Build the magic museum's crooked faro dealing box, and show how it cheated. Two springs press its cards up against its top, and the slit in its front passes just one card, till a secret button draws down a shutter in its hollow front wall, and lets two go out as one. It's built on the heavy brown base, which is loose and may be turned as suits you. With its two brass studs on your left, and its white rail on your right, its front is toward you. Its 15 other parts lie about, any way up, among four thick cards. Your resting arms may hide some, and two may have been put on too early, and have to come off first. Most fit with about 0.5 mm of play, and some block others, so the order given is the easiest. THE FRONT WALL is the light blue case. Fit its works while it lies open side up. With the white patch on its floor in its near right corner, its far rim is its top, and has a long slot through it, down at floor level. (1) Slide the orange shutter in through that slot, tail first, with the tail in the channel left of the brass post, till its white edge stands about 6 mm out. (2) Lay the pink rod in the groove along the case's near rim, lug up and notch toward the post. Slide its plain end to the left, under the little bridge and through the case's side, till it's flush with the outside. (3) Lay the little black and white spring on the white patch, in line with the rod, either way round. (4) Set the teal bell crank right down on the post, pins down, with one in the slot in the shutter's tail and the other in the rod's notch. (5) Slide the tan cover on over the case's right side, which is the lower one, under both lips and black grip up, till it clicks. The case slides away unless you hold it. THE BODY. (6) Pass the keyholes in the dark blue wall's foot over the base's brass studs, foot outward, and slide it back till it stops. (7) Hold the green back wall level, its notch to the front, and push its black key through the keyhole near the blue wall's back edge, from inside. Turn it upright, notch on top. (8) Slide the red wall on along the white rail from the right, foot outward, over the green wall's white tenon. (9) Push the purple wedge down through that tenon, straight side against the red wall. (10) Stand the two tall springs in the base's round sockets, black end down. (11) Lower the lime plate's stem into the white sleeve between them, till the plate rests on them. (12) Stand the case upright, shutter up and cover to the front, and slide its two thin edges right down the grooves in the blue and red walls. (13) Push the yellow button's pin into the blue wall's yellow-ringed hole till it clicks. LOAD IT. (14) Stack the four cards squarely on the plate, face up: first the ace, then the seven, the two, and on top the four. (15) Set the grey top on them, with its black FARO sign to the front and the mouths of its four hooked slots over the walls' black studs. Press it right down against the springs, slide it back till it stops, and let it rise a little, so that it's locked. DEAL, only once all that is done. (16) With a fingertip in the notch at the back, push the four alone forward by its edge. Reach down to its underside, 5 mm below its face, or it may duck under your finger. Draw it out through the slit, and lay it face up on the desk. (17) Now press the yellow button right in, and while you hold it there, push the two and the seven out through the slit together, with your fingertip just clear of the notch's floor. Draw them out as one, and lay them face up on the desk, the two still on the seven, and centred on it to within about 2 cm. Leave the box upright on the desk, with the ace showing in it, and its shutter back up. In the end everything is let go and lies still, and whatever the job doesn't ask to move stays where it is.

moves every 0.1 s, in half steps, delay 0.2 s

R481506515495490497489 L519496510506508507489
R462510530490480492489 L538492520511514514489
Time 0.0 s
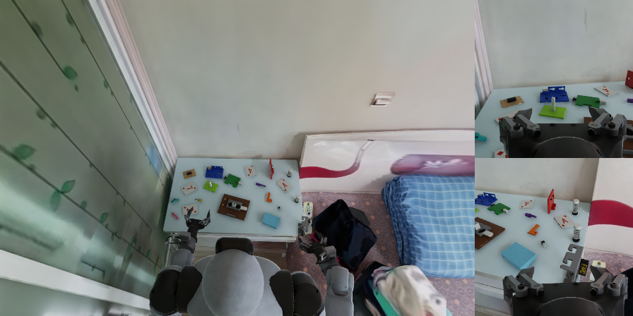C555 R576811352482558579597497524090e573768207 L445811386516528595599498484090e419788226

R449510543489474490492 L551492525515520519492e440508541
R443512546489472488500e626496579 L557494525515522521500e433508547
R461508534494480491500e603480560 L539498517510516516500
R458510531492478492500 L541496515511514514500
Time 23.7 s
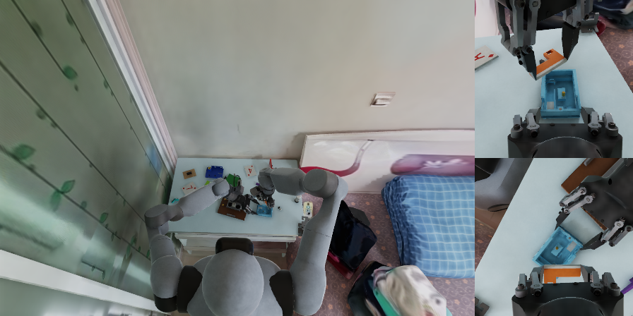C555 R531832395503600502443500582059e573691353 L522845397570571490484501401063e406764346

R493498452500464500490e526498490
R486502450499464502490
R488512458500464502490
R492516467502464500490
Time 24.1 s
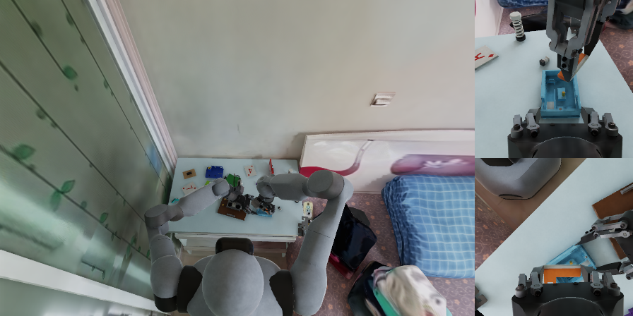C555 R530833385503600503423500564059e575689351 L522845397570571490484501401063e406764346

R495526470500462500490
R494530475500464500490e508526506
R500520484500480498490e517526504
R494518485498484500490
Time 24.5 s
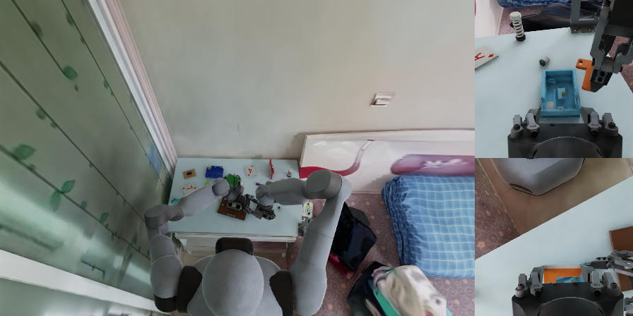C555 R529838381502600505408500540059e574690352 L522845397570571490484501401063e406764346

R494520493500480502490
R498522490500482500490
R500516492500486500490
R499512494500488500490e511518502
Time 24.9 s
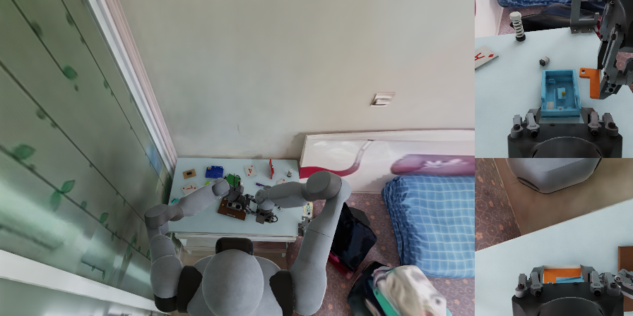C555 R528842378501600505404500527059e576694353 L522845397570571490484501401063e406764346

R499512496500490500490e513520501
R497512495500492502490
R496510499500492500490
R500510498500492500490
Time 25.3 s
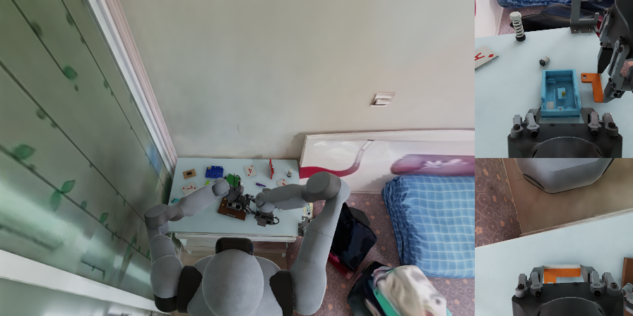C555 R528845377501600505402500520059e576697354 L522845397570571490484501401063e406764346

R500508500502492500490e508512500
Re510510500
hold
R497498503
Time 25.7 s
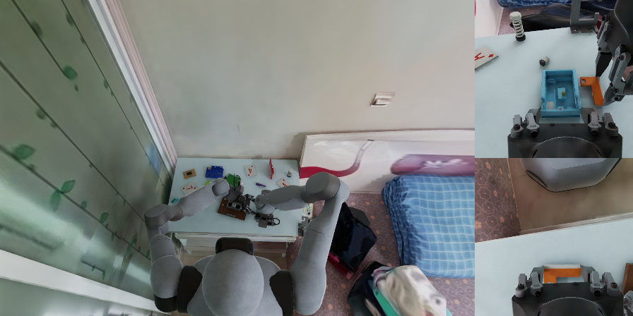C555 R528847376501600505401500515059e576698354 L522845397570571490484501401063e406764346

R499498502
hold
hold
R499500504502500500490
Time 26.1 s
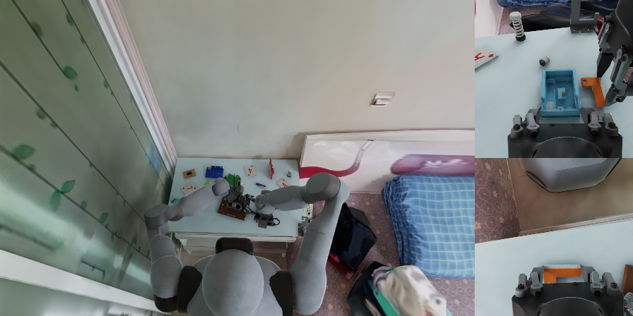C555 R527847377501600505401500515059e576699354 L522845397570571490484501401063e406764346

R497504505505498497490
R498504507
R499504504
R502502508e514512499
R500500508e516514498
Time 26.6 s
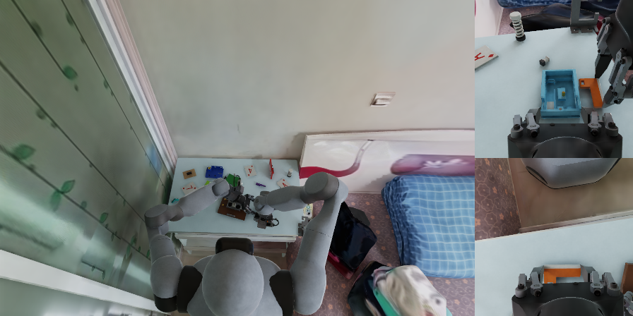C555 R527847378502600508401501515059e576700355 L522845397570571490484501401063e406764346

R499502504
R500500508
R502500508
R501500512
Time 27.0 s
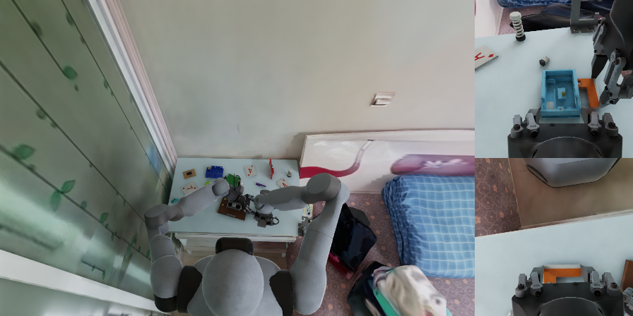C555 R528847379502600507401501514059e577701354 L522845397570571490484501401063e406764346

R502500516
R502500516
R502500516
R502500516e510510498
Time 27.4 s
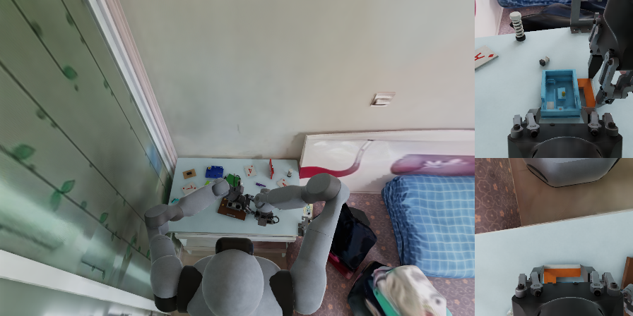C555 R528847381502600507401501514059e578702355 L522845397570571490484501401063e406764346

R501500512e510510498
R500500508
R501500506
R501500506
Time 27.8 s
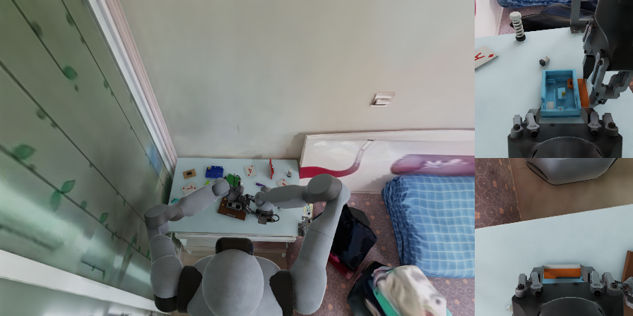C555 R528847383502600507401501514059e578703354 L522845397570571490484501401063e406764346

R502500508
R500500510
R500500508
R501500504
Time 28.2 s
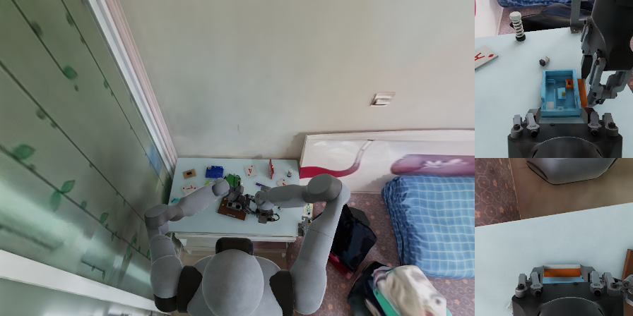C555 R529847384502600507401501514059e578703354 L522845397570571490484501401063e406764346

hold
hold
R500500502500500500514
R500500502500500500507
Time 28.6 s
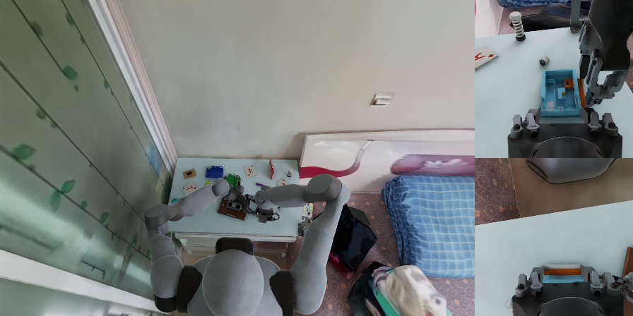C555 R529847384502600508401501514059e578703354 L522845397570571490484501401063e406764346

hold
hold
hold
hold
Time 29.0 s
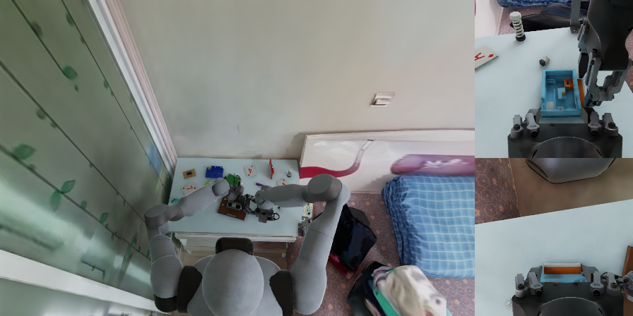C555 R529847385502600508401501514066e578703354 L522845397570571490484501401063e406764346

R499500494
R497500488
R497500486
R499500488
R499500488
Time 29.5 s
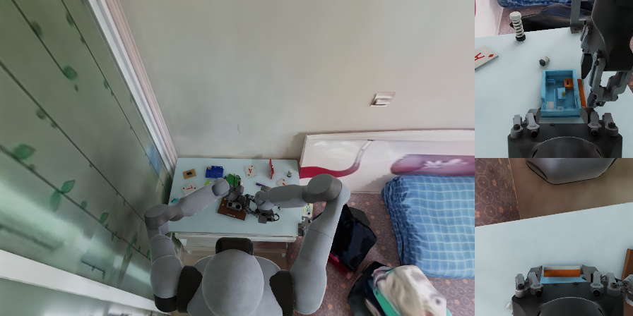C555 R528847383502600507401501514066e578703354 L522845397570571490484501401063e406764346

R499498488
R501498494500502500479
R502498500500502500479
R502498501500500500486
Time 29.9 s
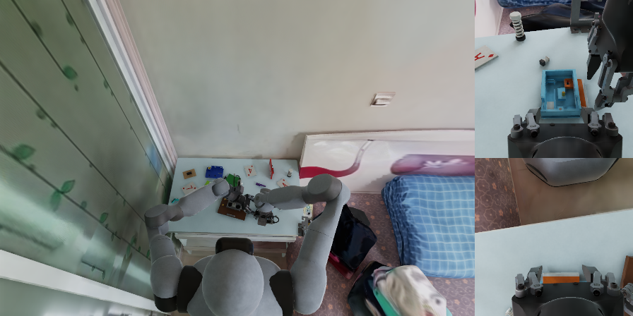C555 R528847381502600507401501514059e578703354 L522845397570571490484501401063e406764346

hold
hold
hold
hold
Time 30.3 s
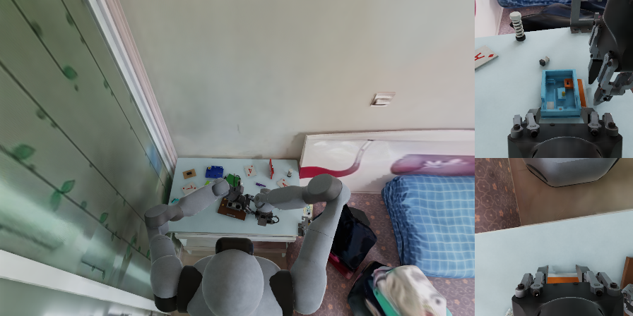C555 R528847381502600507401501514045e579703354 L522845397570571490484501401063e406764346

R501500504
R502500508
R503500512
R501500512
R500500510e508508498
R500500510e508508498
R499502506
